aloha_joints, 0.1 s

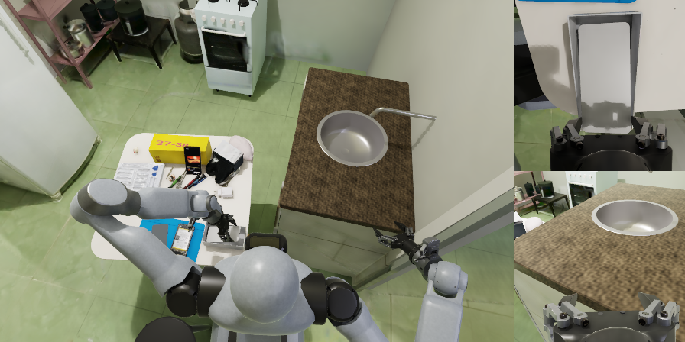R joints -131 51 110 121 52 -36 -54, 298 -467 238, 78 27 -57, 33 -94 0, 90. L joints 104 46 -48 -128 115 -16 -25, 291 125 85, -3 -36 -93, 100 -7 0, 73. Camera -124 12 1311, 51 2 -86, 4 -100 0
[1.815, 0.794, -0.830, -2.231, 2.004, -0.271, -0.443, 0.81, -2.280, 0.886, 1.917, 2.108, 0.906, -0.626, -0.939, 1.00]

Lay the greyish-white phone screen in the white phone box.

[1.886, 0.809, -0.834, -2.210, 2.021, -0.257, -0.399, 0.36, -2.280, 0.886, 1.917, 2.108, 0.906, -0.626, -0.939, 1.00]
